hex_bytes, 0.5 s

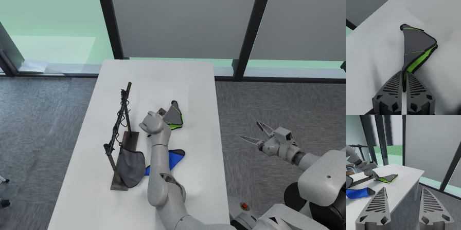R 350 890 592, -53 37 76, 82 0 57, 119. L -104 1077 729, -4 87 49, 81 32 -50, 12. Camera 1107, 0 79 61, 100 0 0

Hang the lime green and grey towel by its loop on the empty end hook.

8008008008008008000228567C36C880280380CFFF
